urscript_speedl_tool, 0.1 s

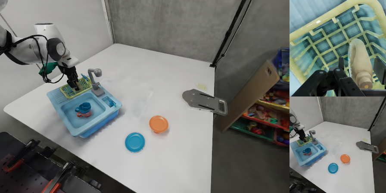R -419 473 553, 0 100 0, -30 0 95, 50. Camera 568, 1 71 71, 100 -2 0

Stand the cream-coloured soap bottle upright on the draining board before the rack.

speedl(in_tool([0.005, -0.002, -0.002, -0.01, 0.00, 0.05]), a=5)
rq_move(226)
